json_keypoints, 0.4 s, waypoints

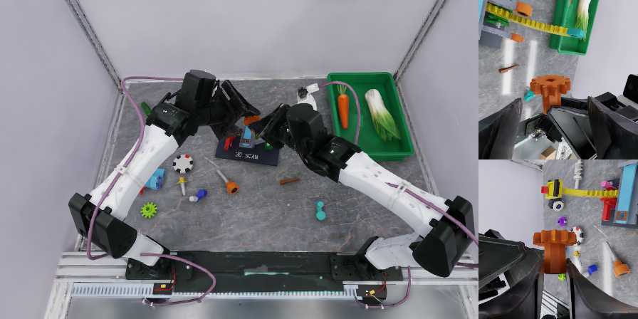R 310 10 288, 76 53 -38, 0 -59 -81, 22. L 324 36 303, 55 -59 -60, 18 -61 77, 71. Camera -149 24 948, 48 4 -88, 1 -100 -4
{"right": {"points": [218.6, -53.1, 333.4, 309.7, 22.7, 305.0, 309.8, -1.8, 271.1]}, "left": {"points": [257.9, 106.7, 374.2, 332.1, 8.5, 337.6, 315.3, 64.5, 267.4]}}

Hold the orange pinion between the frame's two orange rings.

{"right": {"points": [218.5, -53.6, 334.1, 309.6, 17.5, 299.2, 309.8, 2.3, 278.3]}, "left": {"points": [270.3, 96.6, 358.7, 344.3, -1.8, 321.8, 327.3, 55.0, 251.3]}}
